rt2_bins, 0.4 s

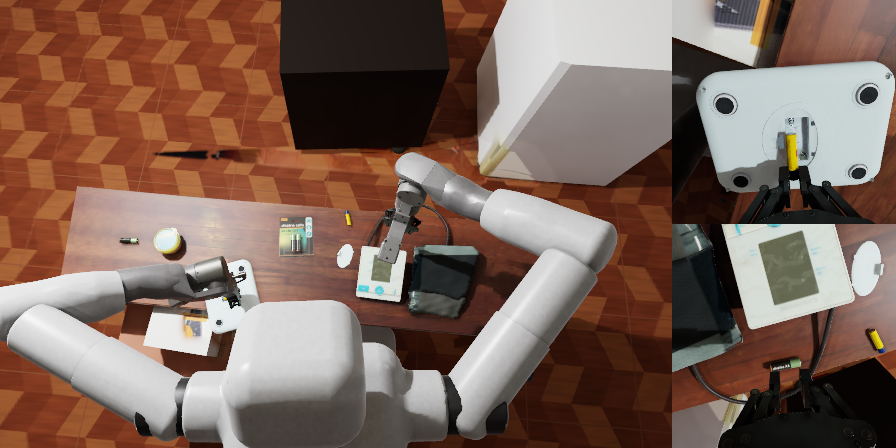R 387 -185 124, -8 2 -100, 34 94 0, 19. L 243 232 40, 0 0 -100, 96 27 0, 9. Camera 48 -38 1214, 31 1 -95, -1 -100 -1

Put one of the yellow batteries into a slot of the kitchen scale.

0 128 128 128 128 128 128 190 127 128 123 128 128 128 255
